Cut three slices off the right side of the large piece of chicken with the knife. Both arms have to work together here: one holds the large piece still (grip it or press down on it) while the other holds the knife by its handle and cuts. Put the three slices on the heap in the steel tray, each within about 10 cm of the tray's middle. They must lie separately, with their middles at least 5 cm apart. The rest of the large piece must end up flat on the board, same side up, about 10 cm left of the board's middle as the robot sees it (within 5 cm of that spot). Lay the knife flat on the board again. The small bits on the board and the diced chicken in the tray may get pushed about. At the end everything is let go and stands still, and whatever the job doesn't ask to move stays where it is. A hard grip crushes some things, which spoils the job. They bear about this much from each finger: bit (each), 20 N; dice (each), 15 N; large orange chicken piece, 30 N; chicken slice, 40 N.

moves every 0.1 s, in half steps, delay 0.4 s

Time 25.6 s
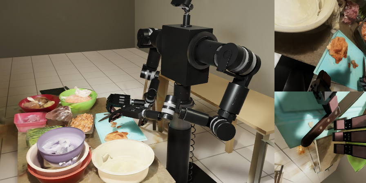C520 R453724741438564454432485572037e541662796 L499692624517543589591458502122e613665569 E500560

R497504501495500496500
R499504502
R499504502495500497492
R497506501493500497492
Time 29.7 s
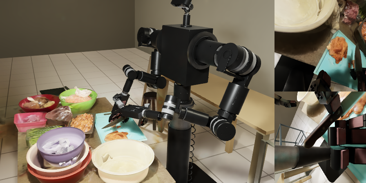C520 R483704673467548418537586535000e546659741 L499692624517543589591458502122e613665569 E500560

R501504503
hold
hold
L499512497495498497495
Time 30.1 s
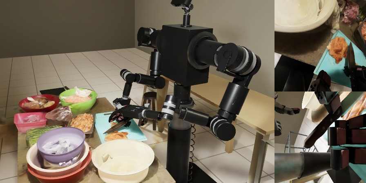C520 R485707667466544417546585526000e544659741 L499692624517543589591458502122e613665569 E500560

L499522497489498495495
L501536498481500493500
L500550496474498490500
L500554496476498490500
L501554498479500492500
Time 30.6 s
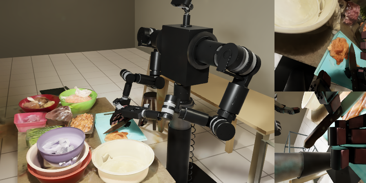C520 R485707667466544417546585526000e543660742 L499693623517545587590457504117e612665570 E500560

L501546498487500494500
L500538500
L500530500
L502526501
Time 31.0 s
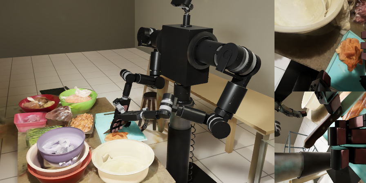C520 R485707667467544417546585526000e543660742 L499704622520558579587453513117e610664575 E500560

L500520500
L500516500
L500512500
L501508498
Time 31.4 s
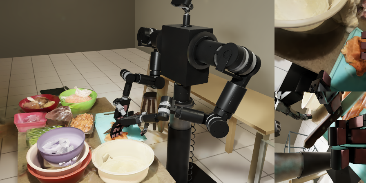C520 R485707667467544417546585526000e543660742 L499711622521561577586452515117e609664576 E500560

L501504498
hold
hold
hold
